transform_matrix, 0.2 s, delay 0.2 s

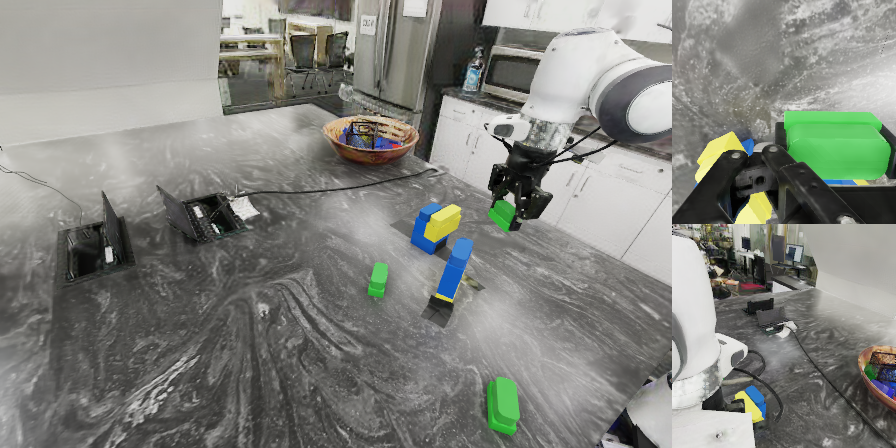R 386 -105 122, 1 1 -100, -72 69 0, 63. Camera 385 574 497, 43 -69 -58, -83 -55 4
matrix: -0.692 -0.722 0.011 0.386 -0.722 0.692 0.007 -0.105 -0.013 -0.003 -1.000 0.122; gripper: 0.063

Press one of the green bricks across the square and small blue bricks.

matrix: -0.456 -0.890 0.003 0.461 -0.890 0.456 0.003 -0.106 -0.004 -0.001 -1.000 0.136; gripper: 0.023
